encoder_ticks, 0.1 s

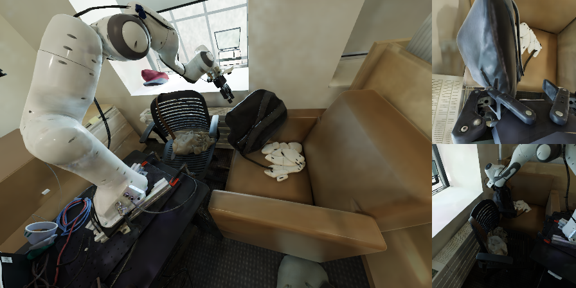R joints -2 50 0 -80 -38 124 -94, 720 -138 82, 0 -53 -85, -91 -35 22, 88. Camera 15 -549 543, 52 48 -71, 52 -84 -18
2021,2616,2052,1136,1612,3460,981,88

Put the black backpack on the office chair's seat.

2037,2699,2041,1267,1594,3408,922,88
